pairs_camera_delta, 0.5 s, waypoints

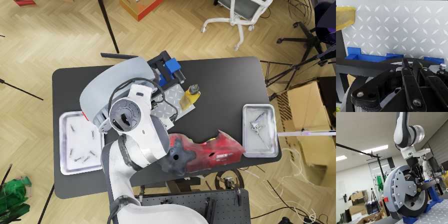R -101 -2 677, -1 -3 100, -84 55 1, 13. Camera 904, 13 -17 -98

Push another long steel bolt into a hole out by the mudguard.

position x=-8 y=-12 z=+1 rotation rx=+0.1 ry=+0.1 rz=-0.2 grip=-13
